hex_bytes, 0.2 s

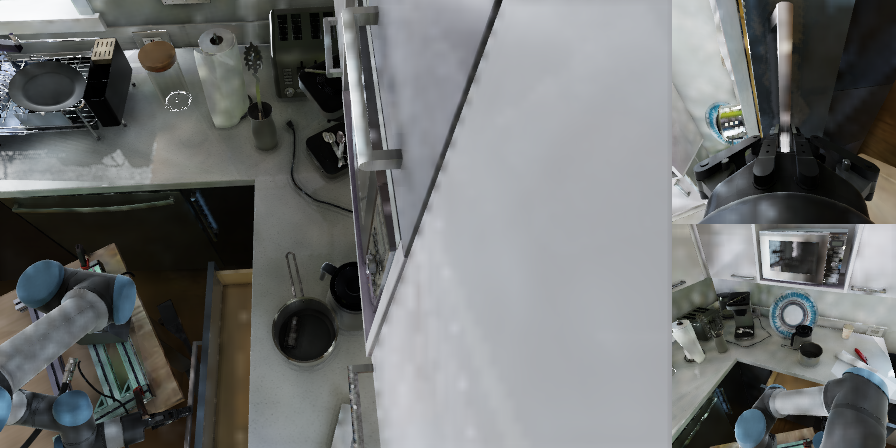R -412 1313 93, 89 33 33, -34 94 -2, 15. Camera 1238, 0 89 46, 100 0 0

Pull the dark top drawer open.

7FA8087EA800800800FFF
